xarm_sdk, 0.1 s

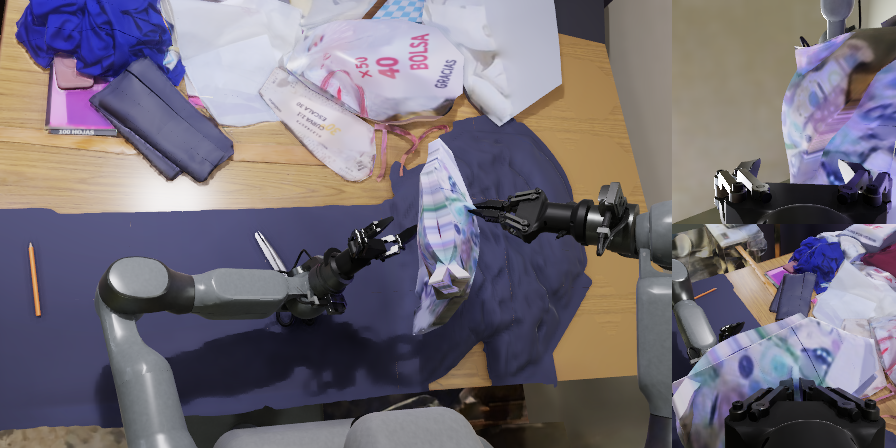R 430 -287 432, 35 59 -72, 87 -50 0, 9. L 422 -181 375, 27 -47 84, 4 -87 -49, 88. Camera 144 204 1222, 30 -27 -92, -7 -96 26
right.set_servo_cartesian([429.6, -287.1, 431.7, 179.6, -43.5, 60.3])
right.set_gripper_position(89)
left.set_servo_cartesian([421.8, -180.6, 375.4, -30.3, -12.4, -170.0])
left.set_gripper_position(838)

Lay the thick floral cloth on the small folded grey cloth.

right.set_gripper_position(0)
left.set_servo_cartesian([422.5, -184.6, 379.1, -30.3, -12.3, -170.0])
left.set_gripper_position(847)
